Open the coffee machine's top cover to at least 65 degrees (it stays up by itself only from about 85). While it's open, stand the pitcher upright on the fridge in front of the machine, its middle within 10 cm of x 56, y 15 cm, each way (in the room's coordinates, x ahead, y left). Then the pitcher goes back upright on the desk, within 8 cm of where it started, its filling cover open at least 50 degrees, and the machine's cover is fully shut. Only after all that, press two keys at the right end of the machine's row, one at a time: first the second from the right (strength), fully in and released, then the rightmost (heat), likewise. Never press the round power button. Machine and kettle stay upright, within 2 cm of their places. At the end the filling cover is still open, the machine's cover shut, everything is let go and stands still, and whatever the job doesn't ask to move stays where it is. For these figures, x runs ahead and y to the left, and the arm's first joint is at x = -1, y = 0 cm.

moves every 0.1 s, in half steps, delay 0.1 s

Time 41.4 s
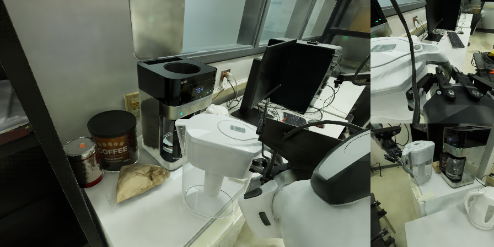C533 R560577329531545584593504464028e625467296

R491460505512506508490
R491460505512506508490
R490464502510504507490
R490474502506502505490
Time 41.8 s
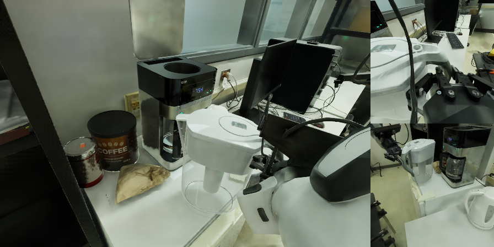C533 R560574330532543585592507462028e624467296

R495484502
R500492504
R503496504
R503498504
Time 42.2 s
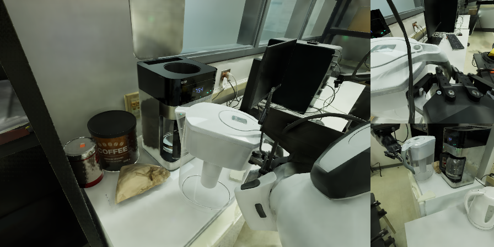C533 R559572330532542585591510461028e625466296

R504500502
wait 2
R525500517500502500490
R547500532501506498490
R569500546500510500490
R583502553498514499490
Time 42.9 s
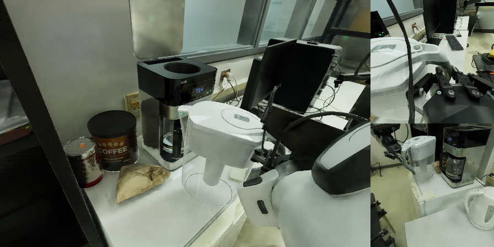C533 R561571332534540585591509460028e626466296

R590506557497514501490
R569508542495510502490
R569508540494510504490
R570508538494510504490
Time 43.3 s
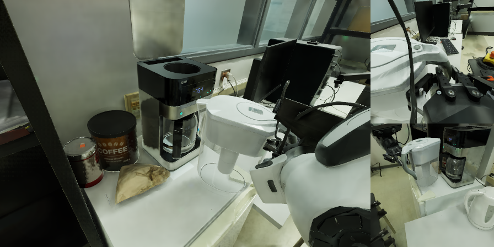C533 R573571340540538583588508454028e632463295

R578508545494512504490
R567506537495510502490
R569506540495512502490
R571506541495512502490
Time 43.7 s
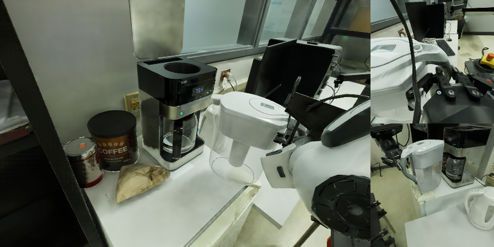C533 R583571346545538581585509449028e637461295

R578508545495512502490
R565508536495510502490
R566508538495510502490
R567506541495510502490
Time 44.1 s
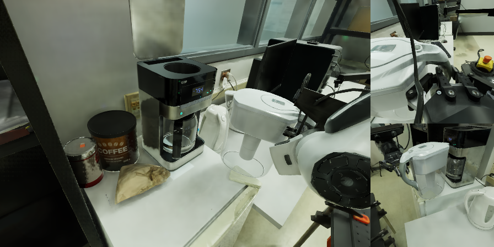C533 R593571353550537578582508443028e642459294

R574506549495510502490
R560504540495508502490
R561510545495508502490
R561516547496508500490
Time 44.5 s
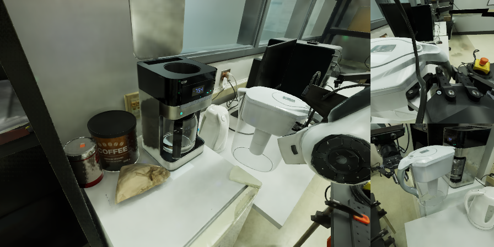C533 R604572358556538574577509437028e646458294

R567520555496508500490
R553518548496506500490
R553530548497508501490
R551540547497508501490
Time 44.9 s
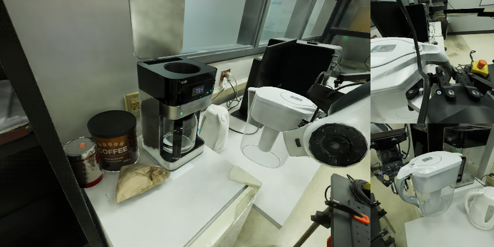C533 R614574365561538569573507432028e648458295

R556550549499510502490
R544548541499510502490
R543562539499512502490
R539574539499512502490
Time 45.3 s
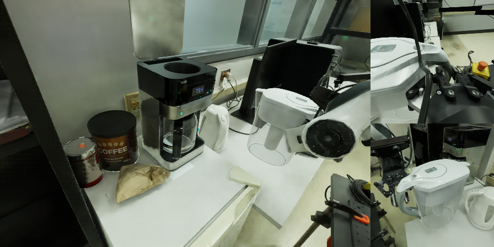C533 R623578370565538565568507427028e648458298

R540586542499514502490
R532576535499512502490
R534582536497514501490
R530586539497514501490
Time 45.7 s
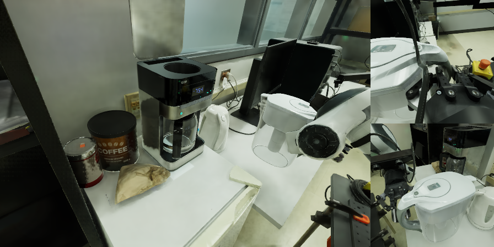C533 R630586374569538561563508423028e643460305

R533592542499516502490
R523576535499514502490
R520586532500512500490
R514590527499510502490
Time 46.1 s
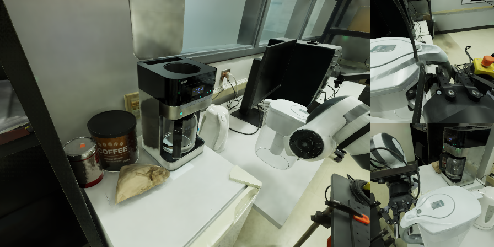C533 R636594378573538556558508419028e637464313

R508586524499508502490
R505586518497506501490
R500580513
R497574510
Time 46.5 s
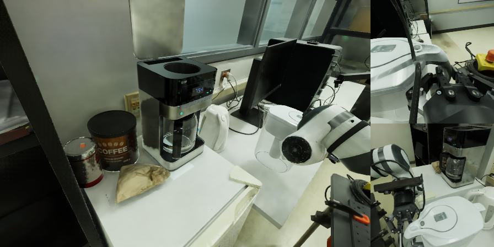C533 R638604381575538554555508417028e631469321

R497566505
R499560506497500501490
R500554504496500498490
R503550504495500497490
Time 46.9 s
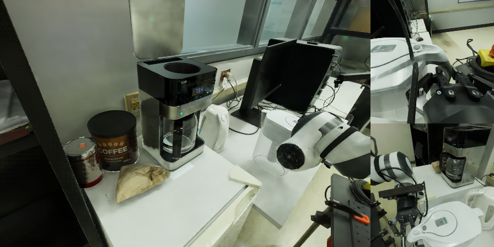C533 R637609381575538554556507417028e627473325

R503546504493500497490
R503546504491498496490
R504544502487496494490
R504540502489498495490
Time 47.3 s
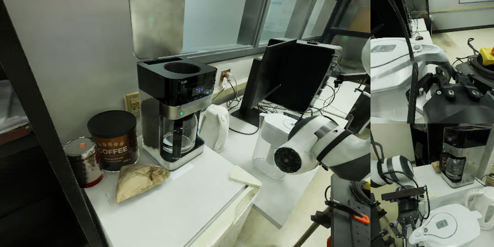C533 R637612382575538554556505418028e626475327

R504534502488498497490
R504528502490500497490
R504526502492500498490
R504528500492500498490
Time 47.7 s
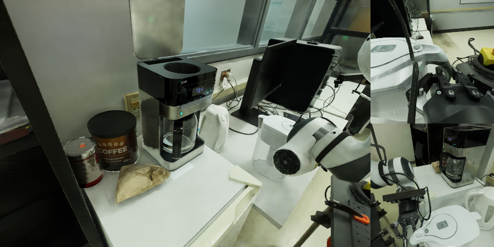C533 R637613382575538554557503418028e625476328

R504528500492500498490
R505528498492500498490
R504526497492500498490
R504526497492500498490
R500522496492498498490
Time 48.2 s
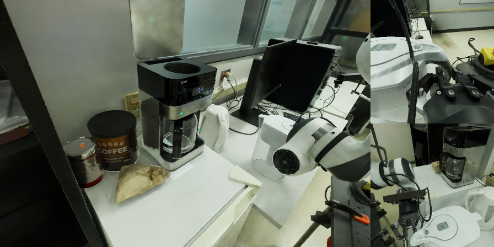C533 R638614382576538553557503418027e625476329

R500520496494498499490
R499514497
R498508499
R496506498
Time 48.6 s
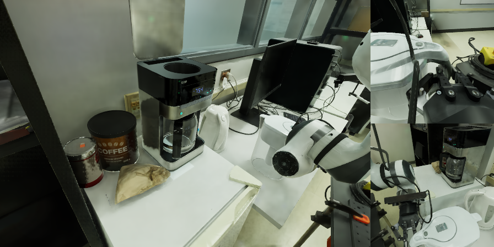C533 R638616382576538553557501418025e624478330

R496506498
R496506498497500501514
R496506498497500501508
R497506496497500501508
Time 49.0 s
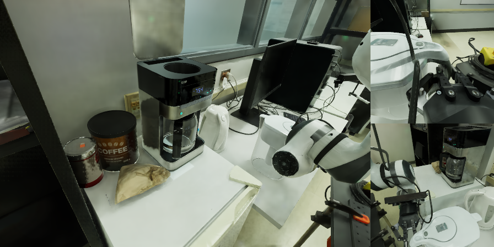C533 R638616382576538553557500418028e624478330

hold
hold
R502498496
R502496496
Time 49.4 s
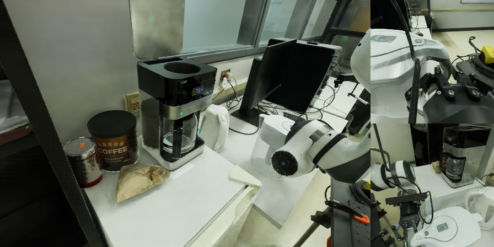C533 R637617382575539553558500418033e624478330

R502496496
R502496496
R504496497
R504496497
R501496494
R499496488
R483496476
R466496464
R456476454499500506500
R450452451497498510500
R456410457495494520500
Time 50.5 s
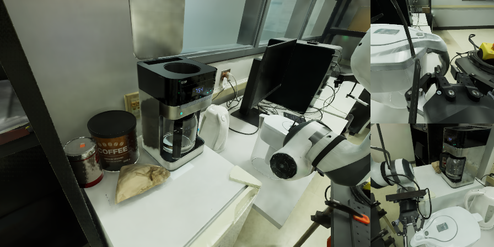C533 R632618378574542553559499419033e624477328

R466374464491490529500
R485362475496488540500
R503362484501490549500
R518384495508492553500
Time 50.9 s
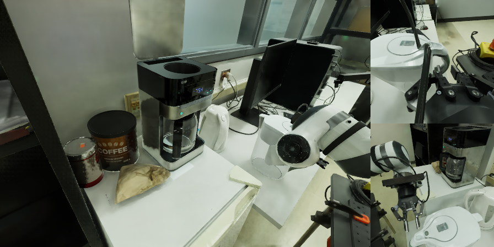C533 R624605376565552555562505422033e634467317

R524408501512494553500
R522440506514494545500
R515466510514494536500
R509486509513498528500
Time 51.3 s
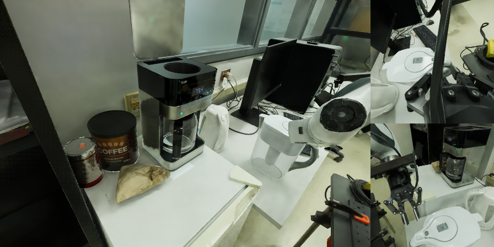C533 R624592379550563560562523425033e652458299

R503498508512500526500
R503502504510500520500
R500504504508500520500
R499504506508500520500
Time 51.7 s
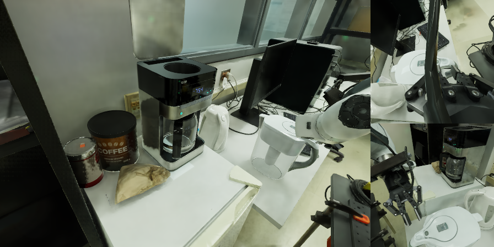C533 R624592381542564564561533428033e656457296

R501502507509500518500
R503502504508502515500
R505502498506502512500
R505502494503502508500
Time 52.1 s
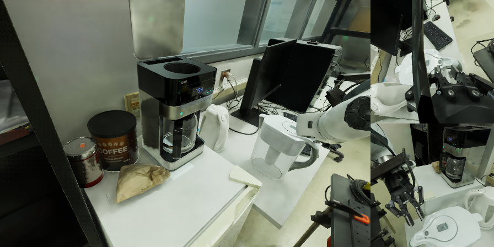C533 R623592383539564566560538429033e656457296

R505500494503502508500
R505500494501502507500
R505500494501502507500
R505500494502502505500
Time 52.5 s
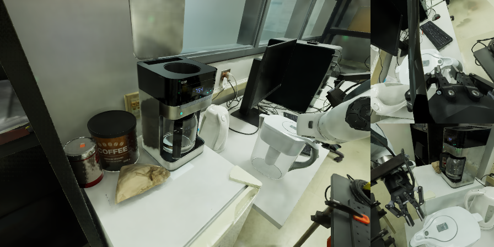C533 R623592383538564566559539429033e657457296

R503498495
R500496496
R499498497
hold
